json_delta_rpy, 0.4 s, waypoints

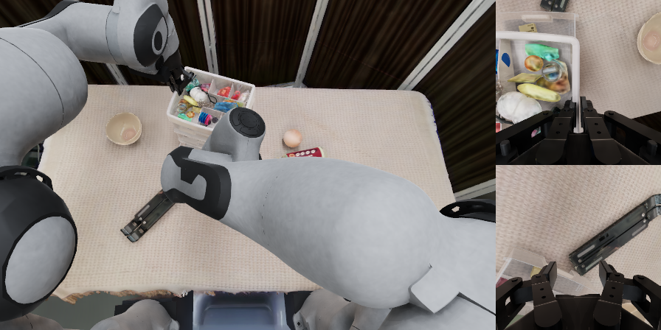R 385 76 130, 2 38 -92, -27 89 36, 51. L 617 136 223, -1 0 -100, 37 93 -1, 5. Camera 133 -35 842, 36 -2 -93, -5 -100 1

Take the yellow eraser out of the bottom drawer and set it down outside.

{"right": {"position": {"x": 43.3, "y": -1.1, "z": -28.1}, "rotation": {"roll": -10.9, "pitch": -3.6, "yaw": -19.6}}, "left": {"position": {"x": -1.9, "y": 1.0, "z": -8.9}, "rotation": {"roll": 0.0, "pitch": -0.2, "yaw": 0.4}, "grip": 0.00}}
